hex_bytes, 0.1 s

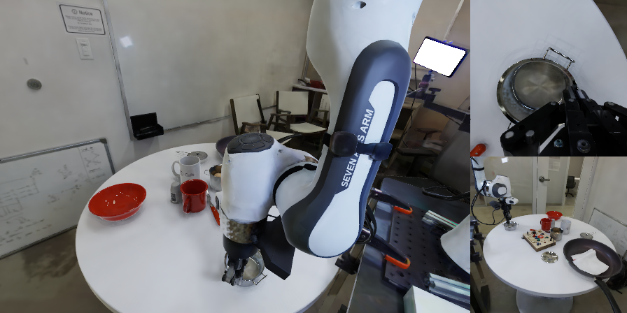R 28 465 287, 0 100 0, -40 0 -92, 4. Camera 498, 2 47 88, 100 -5 0

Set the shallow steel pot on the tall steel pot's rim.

80C7F379B800800800FF9
